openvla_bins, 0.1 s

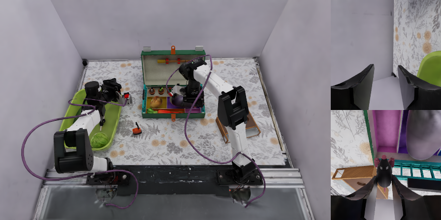R 175 -33 1028, 5 61 79, 2 -80 61, 22. L -250 -132 1001, 46 -54 71, 1 80 60, 40. Camera 972, -3 -51 -86

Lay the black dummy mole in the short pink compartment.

129 127 125 127 130 127 0 128 128 128 128 128 128 110
